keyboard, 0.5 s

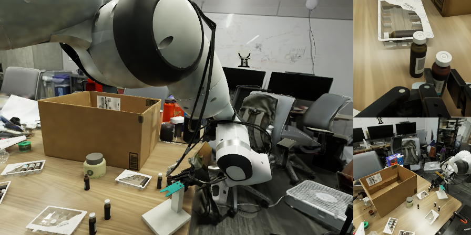R 19 411 578, -80 47 37, 40 -3 92, 17. Camera 449, 2 27 96, 100 -9 0

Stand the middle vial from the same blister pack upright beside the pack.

> f10 x17
